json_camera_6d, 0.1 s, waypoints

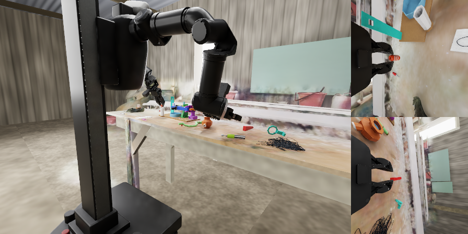R 329 8 958, 69 22 69, 66 20 -73, 30. L -122 -107 1590, 31 77 55, -78 -12 61, 25. Camera 258, 0 -98 -18
{"right": {"position": [0.329, 0.008, 0.958], "rotation": [0.294, -0.956, 0.005, 0.659, 0.198, -0.726], "gripper": 0.030}, "left": {"position": [-0.122, -0.107, 1.590], "rotation": [-0.539, 0.625, -0.565, -0.781, -0.120, 0.613], "gripper": 0.025}}

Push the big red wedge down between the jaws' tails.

{"right": {"position": [0.339, 0.016, 0.935], "rotation": [0.240, -0.969, 0.064, 0.681, 0.121, -0.722], "gripper": 0.030}, "left": {"position": [-0.122, -0.107, 1.590], "rotation": [-0.540, 0.623, -0.565, -0.781, -0.121, 0.613], "gripper": 0.009}}
